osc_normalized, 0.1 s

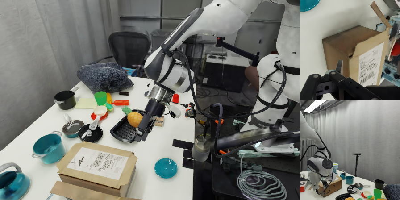R 501 262 168, 26 69 -67, 0 69 72, 87. Camera 352 686 686, 20 -79 -58, -97 -25 0

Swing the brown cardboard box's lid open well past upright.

[0.005, 0.065, -0.042, 0.042, -0.001, -0.004, -0.99]
